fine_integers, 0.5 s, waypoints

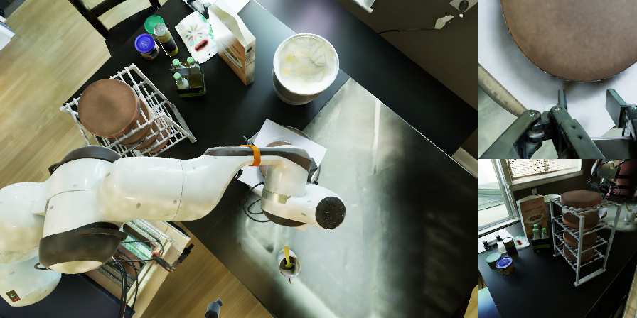R 502 -514 144, 9 11 -99, 80 -60 0, 46. Camera 430 -375 968, 7 9 -99, 54 -84 -4
50191,-51351,14387,-27524,-13681,-1952,4595

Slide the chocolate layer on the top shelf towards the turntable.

49543,-46060,25326,-26176,-15843,-574,5019
